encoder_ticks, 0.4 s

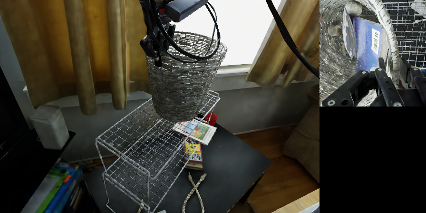R joints 23 -2 7 -113 -12 111 -1, 497 234 637, 9 -17 -98, -55 81 -19, 28. Camera 8 435 858, 74 -31 -60, -35 -93 5
2304,2024,2128,757,1916,3316,2039,28

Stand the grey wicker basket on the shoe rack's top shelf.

2309,2012,2143,874,1927,3188,2029,88
